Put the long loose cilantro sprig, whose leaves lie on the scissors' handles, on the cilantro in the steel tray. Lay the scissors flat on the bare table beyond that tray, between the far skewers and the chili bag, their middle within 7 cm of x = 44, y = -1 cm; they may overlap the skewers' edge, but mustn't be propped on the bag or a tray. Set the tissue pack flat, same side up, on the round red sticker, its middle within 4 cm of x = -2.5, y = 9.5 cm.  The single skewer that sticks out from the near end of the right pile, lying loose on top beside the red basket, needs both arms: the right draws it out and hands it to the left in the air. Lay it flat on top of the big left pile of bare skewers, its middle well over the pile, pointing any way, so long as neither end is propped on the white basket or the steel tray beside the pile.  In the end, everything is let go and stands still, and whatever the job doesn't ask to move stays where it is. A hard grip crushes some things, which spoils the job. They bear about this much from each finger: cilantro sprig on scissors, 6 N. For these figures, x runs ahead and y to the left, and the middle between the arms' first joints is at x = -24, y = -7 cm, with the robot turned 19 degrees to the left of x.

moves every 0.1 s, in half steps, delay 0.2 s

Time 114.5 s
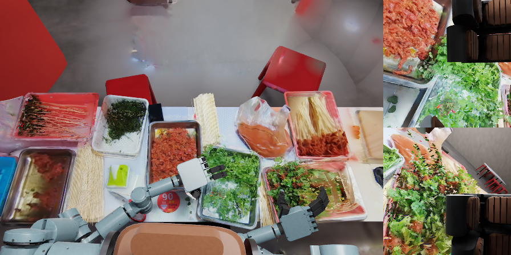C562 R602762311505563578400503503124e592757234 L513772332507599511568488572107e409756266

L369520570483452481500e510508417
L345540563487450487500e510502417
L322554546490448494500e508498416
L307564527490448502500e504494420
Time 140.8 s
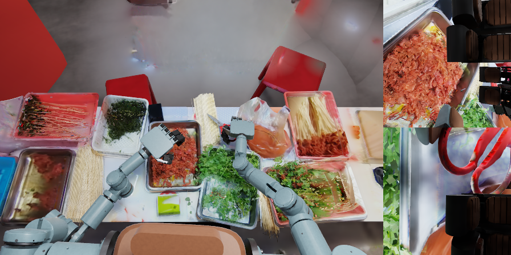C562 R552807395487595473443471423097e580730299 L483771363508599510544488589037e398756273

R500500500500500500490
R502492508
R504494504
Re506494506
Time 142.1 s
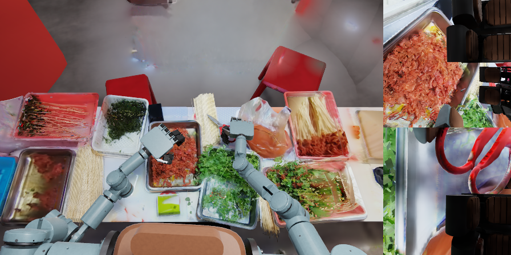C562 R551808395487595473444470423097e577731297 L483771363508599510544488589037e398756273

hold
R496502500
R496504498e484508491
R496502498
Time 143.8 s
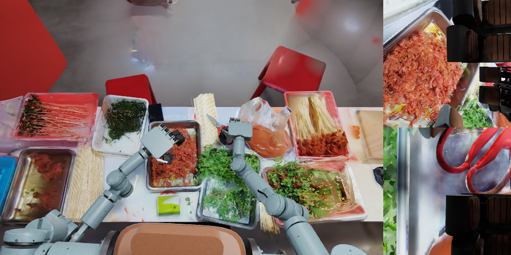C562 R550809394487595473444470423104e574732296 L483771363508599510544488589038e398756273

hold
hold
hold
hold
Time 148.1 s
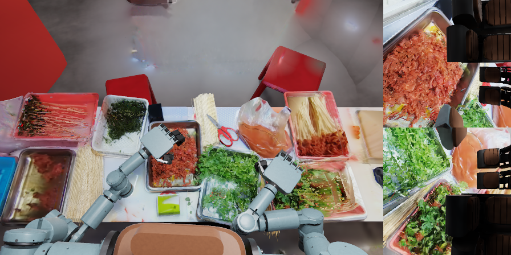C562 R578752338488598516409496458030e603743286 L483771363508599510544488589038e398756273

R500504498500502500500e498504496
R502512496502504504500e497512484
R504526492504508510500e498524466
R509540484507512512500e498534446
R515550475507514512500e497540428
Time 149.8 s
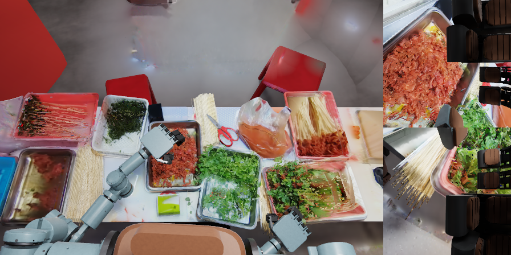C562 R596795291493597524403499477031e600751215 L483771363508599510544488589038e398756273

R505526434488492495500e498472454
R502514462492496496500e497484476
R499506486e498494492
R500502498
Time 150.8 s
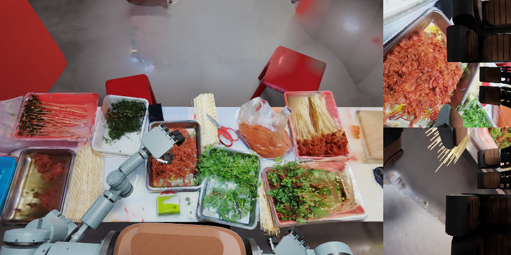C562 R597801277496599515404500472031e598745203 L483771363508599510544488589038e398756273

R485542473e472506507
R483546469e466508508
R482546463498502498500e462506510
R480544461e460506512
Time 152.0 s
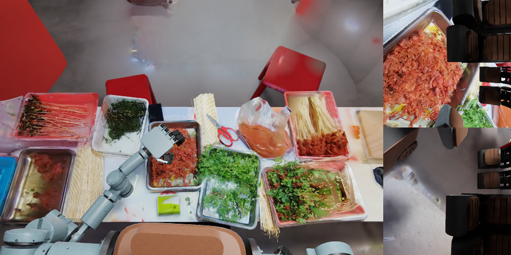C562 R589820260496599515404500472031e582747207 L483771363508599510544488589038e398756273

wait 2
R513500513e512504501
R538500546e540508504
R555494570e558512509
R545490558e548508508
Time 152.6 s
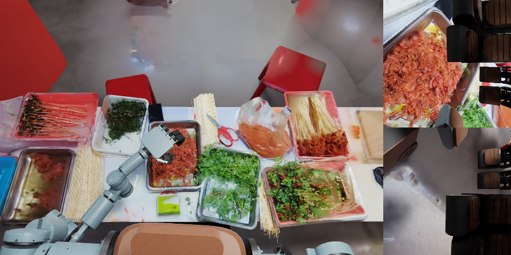C562 R591821265495599514404499472031e584747208 L483771363508599510544488589038e398756273

R517494527e520504505
R504498506
hold
hold
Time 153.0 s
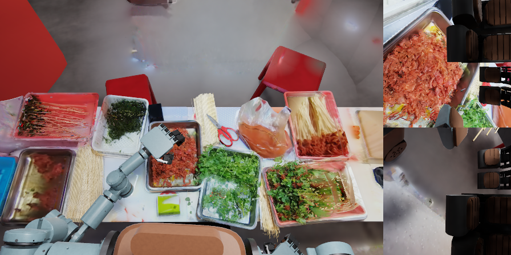C562 R598819272496599515404500473031e591749209 L483771363508599510544488589038e398756273

hold
R500500504
R502502506
R502500508
R500500508
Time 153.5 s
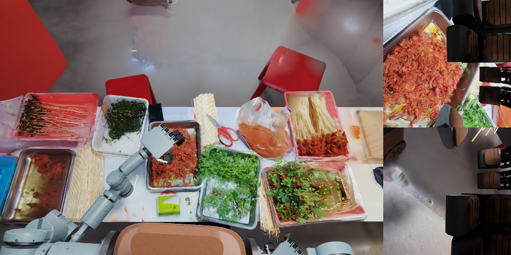C562 R598819272495599515404500473031e591749209 L483771363508599510544488589038e398756273

R500500506
R502500504
R502500504
R500500504
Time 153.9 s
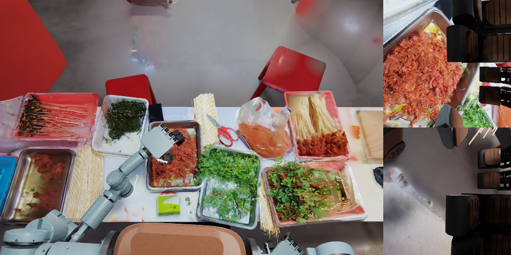C562 R598820274495599515404500473031e592749210 L483771363508599510544488589038e398756273

R500500504
R500500506
R500500506
R500500504
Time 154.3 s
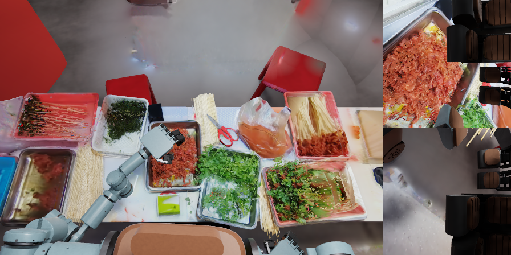C562 R598820275496599515404500473031e592749210 L483771363508599510544488589038e398756273

R500500504
hold
R500500504500500500482
R500500506500500500482
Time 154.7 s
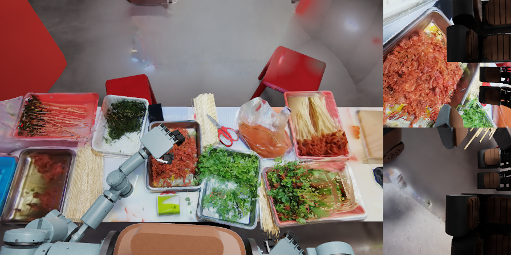C562 R598819276495599515404500473031e592750210 L483771363508599510544488589038e398756273

hold
R500500502500500500496
hold
hold
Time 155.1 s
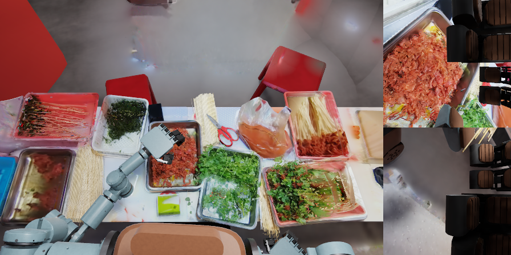C562 R598819276495599515404500473008e592750211 L483771363508599510544488589038e398756273

R500500500500500500505
hold
hold
hold
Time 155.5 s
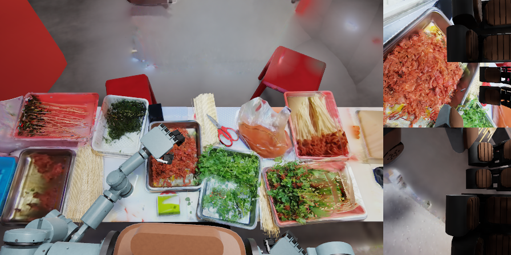C562 R598819276495599515404500473006e592750211 L483771363508599510544488589038e398756273

hold
R500500500500500500494
R500500500500500500494
hold
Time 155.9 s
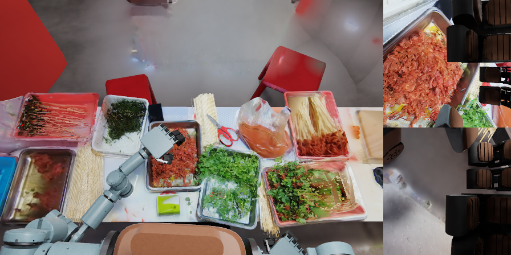C562 R598820276495599515404500473003e592750211 L483771363508599510544488589038e398756273

hold
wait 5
R500498462500498500500e501490480
R497484382500492498500e505462440
R492466328498486498500e508440416
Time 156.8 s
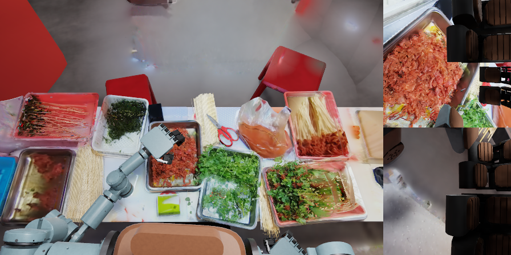C562 R598819274495599516404499472000e592747207 L483771363508599510544488589038e398756273

R492466356496488500500e507446432
R495484436496494500500e503474470
R499498488
hold
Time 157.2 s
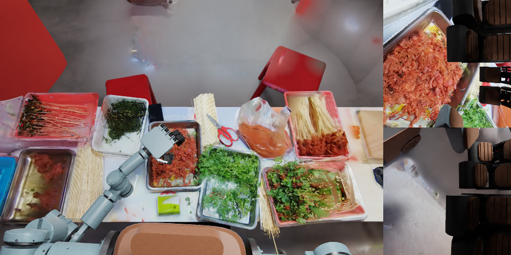C562 R596813247495599514406500465000e593740197 L483771363508599510544488589038e398756273

hold
hold
R500476500
R500452500
R500444500
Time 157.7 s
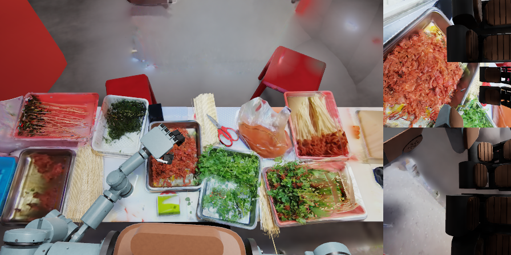C562 R597811248495599514406500465000e595738195 L483771363508599510544488589038e398756273

R498444504
R493438514502494502500
R489432523502488502500
R487426533500484502500
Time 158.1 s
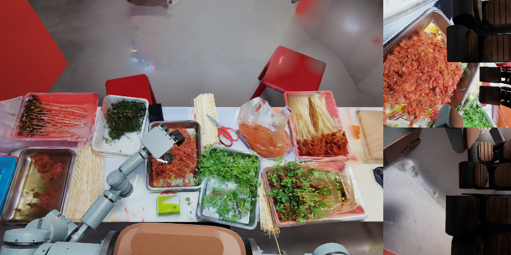C562 R596798249495599514407500463000e602733191 L483771363508599510544488589038e398756273

R484420541500482500500
R482420543502480502500
R484420543502480502500
R493456522500490500500
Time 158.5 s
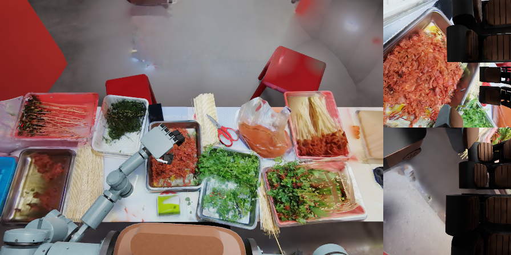C562 R592782258493599513413500451000e612727189 L483771363508599510544488589038e398756273

R498490506
hold
hold
hold
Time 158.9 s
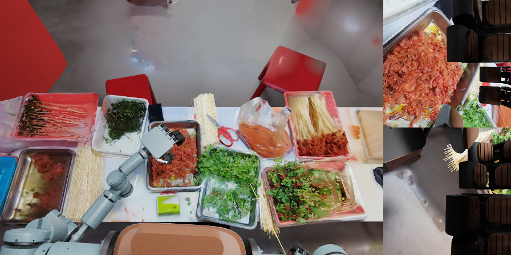C562 R591776261492599513416500447000e616725189 L483771363508599510544488589038e398756273

L504494498e502500500
L520478495500498496500e502496508
L540460492498498494500e501492522
L555446482494502490500e501488532
L559442473494502492500e500484538
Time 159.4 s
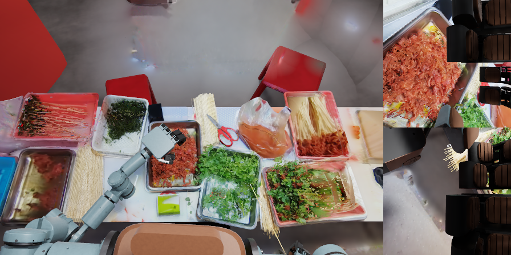C562 R591776261492599513416500447000e616725189 L487767362511599508542489590038e398755275

L562446463492502494500e500480542
L560454451490504496500e498478544
L546464450490502500500e498476542
L536478448488502501500e498476540
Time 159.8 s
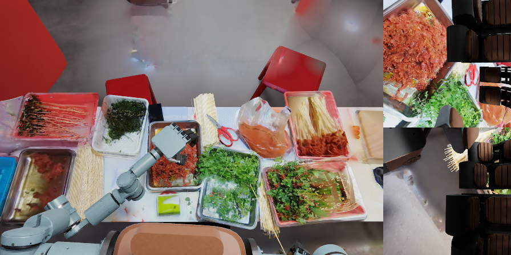C562 R591776261492599513416500446000e616725189 L500756355515599501543493590038e398751283

L528488453492504502500e496478534
L515496467496502504500e497482526
L509498480496500504500e499490516
L504500492e500496506
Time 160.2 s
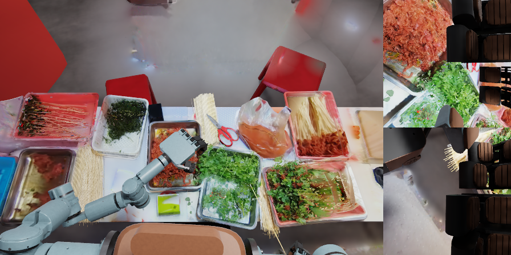C562 R591776261492599513416500446000e616725189 L506753345514599494544500590038e398747290

hold
hold
hold
hold
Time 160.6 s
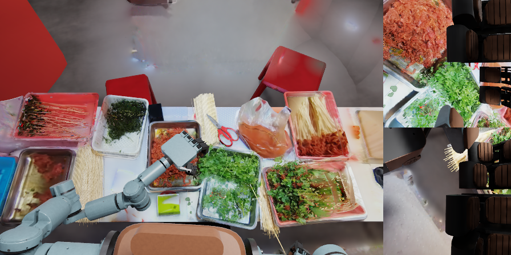C562 R591776261492599513416500446000e616725190 L507753344513599493544501590038e398746292

R498504506500498502500e502504504
R487514529498494504500e507516516
R475526559498486504500e509534532
R462532586498480508500e516546547
R449530606496474510500e519554563
R435522621498466510500e523556577
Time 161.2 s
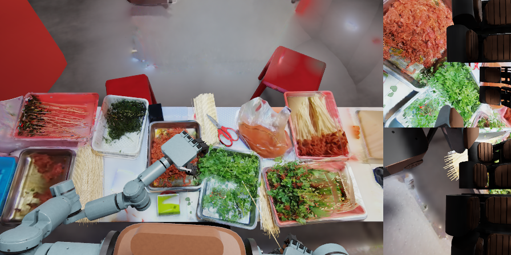C562 R586782272487599509421495439000e619731196 L507753344513599493544501590038e398746292

R422508630502460508500e524556589
R414490626502456506500e524548597
R407474620504452506500e527538605
R406460602508450502500e527526605
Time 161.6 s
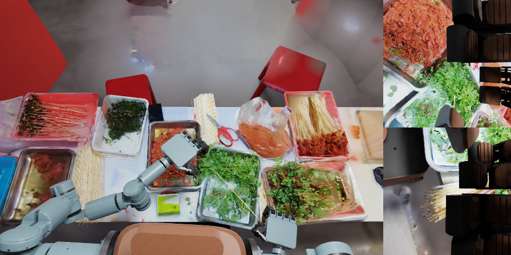C562 R568785299479598502444489418000e624742214 L507753344513599493544501590038e398746292

R410448586510450500500e525516601
R417444566510452498500e524506593
R430446545510456496500e522498581
R443450531510462496500e519494567
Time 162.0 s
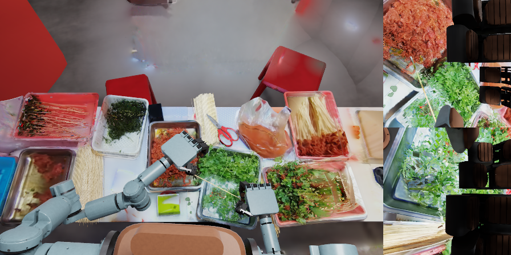C562 R548775317479598499479494402000e629746234 L507753344513599493544501590038e398746292

R461460520510474496500e512494550
R478478509506486498500e505496528
R492492504e502498510
hold
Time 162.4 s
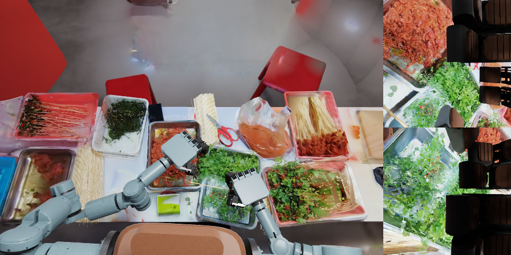C562 R539767321482598500500500400000e632746245 L507753344513599493544501590038e398746292

hold
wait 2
L491510480e489512482
L469528437e466530447
L454538406e450538422
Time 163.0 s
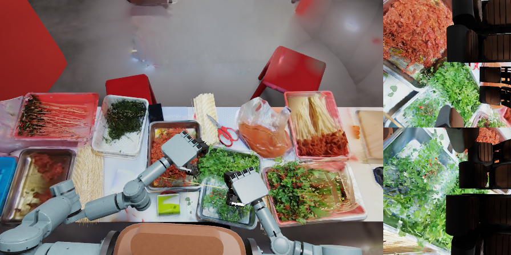C562 R539767321482598500500500400000e632745246 L506753342513599493544501590038e396747289

L462528422e459528432
L484512467e483512471
L498504492
hold
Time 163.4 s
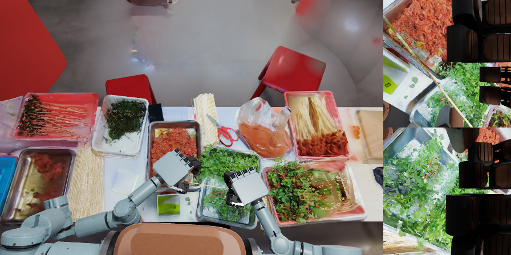C562 R539767321482598500500500400000e632745246 L499759327513599492544502590038e390752279

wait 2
L502506500
L504514500
L504516500
L502514500
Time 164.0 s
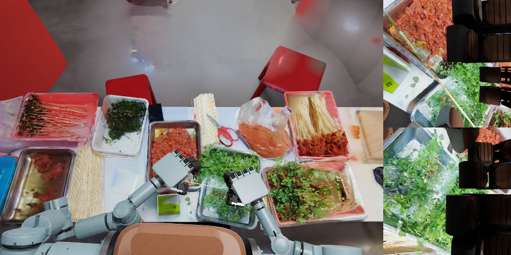C562 R539767321482598500500500400000e632745246 L500760327513599492544501590038e390753277

L502512500
L502510500
L502510500
L502508500
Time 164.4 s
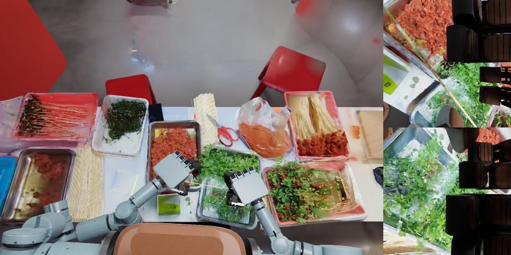C562 R539767321482598500500500400000e632745246 L500762327513599492544501590038e391754275

L502508500
L502508500
L502506500
L502506500
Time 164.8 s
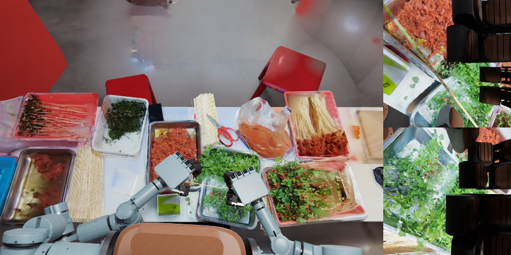C562 R539767321482598500500500400000e632745246 L501764327513599492544501590038e392754273

L502506500
L500504500
L500504500
L502506500
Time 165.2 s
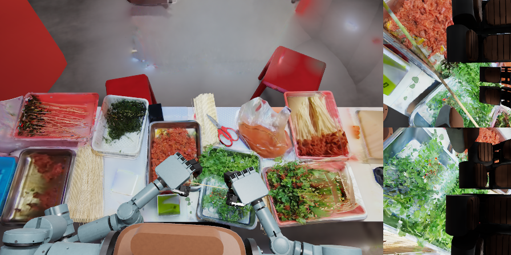C562 R539767321482598500500500400000e632745246 L501765327513599492544501590038e392755272

L502506500
L500504500
L500504500
L502504500
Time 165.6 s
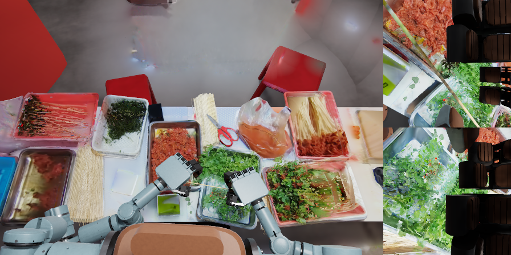C562 R539767321482598500500500400000e632745246 L501766327513599492544501590038e393755271

L502504500
L500506500
L500504500
hold
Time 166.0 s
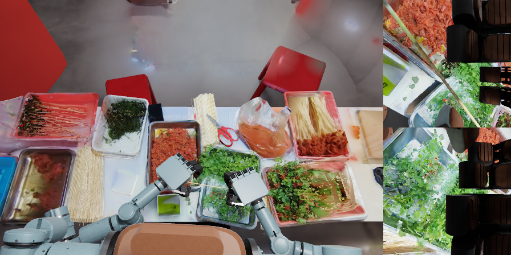C562 R539767321482598500500500400000e632745246 L502767327513599492544501590038e393755270

hold
hold
hold
L500500500500500500475
L500500500500500500475
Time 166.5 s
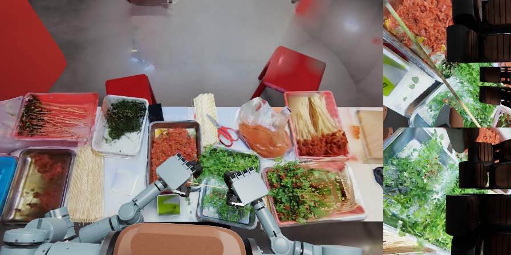C562 R539767321482598500500500400000e632745246 L502767327513599492544501590038e393755270

hold
hold
hold
hold
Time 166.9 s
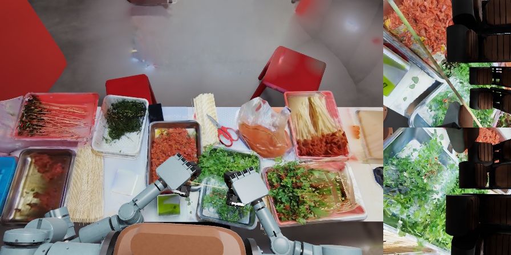C562 R539767321482598500500500400000e632745246 L502767327513599492544501590011e393756270

hold
L500500500502500500495
L500500500502500500495
hold
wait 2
